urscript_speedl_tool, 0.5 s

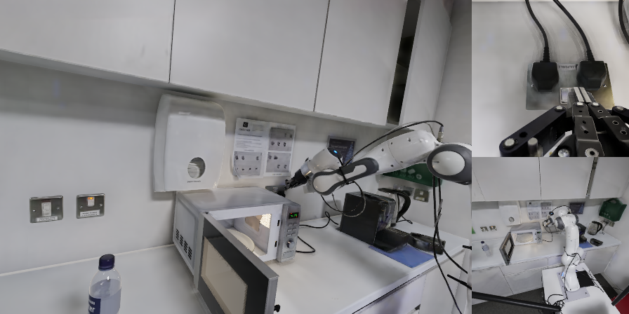R 295 269 1184, -39 67 63, -85 -1 -52, 0. Camera 520, 1 11 99, 99 -10 0

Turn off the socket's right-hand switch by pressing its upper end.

speedl(in_tool([-0.012, -0.011, 0.045, 0.00, -0.02, 0.00]), a=5)
rq_move(255)
